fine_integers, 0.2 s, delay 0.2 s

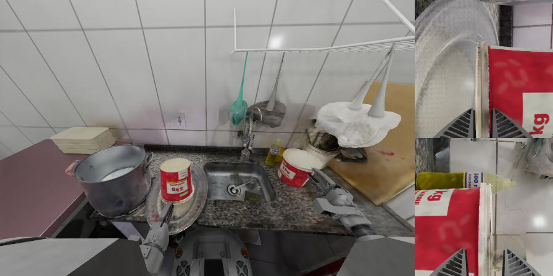R 293 -517 292, 100 -9 -1, 1 0 100, 40. L 177 201 206, 95 -5 -30, 29 -2 96, 17. Base. Camera -111 26 774, 84 0 -54, 0 -100 -1
29324,-51653,29153,12530,11499,11414,3955,17661,20148,20622,14578,13779,10154,1730,0,0,0

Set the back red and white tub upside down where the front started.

30163,-51876,29151,12504,11472,11415,0,17577,20277,20693,14596,13778,10139,4086,-10,0,3
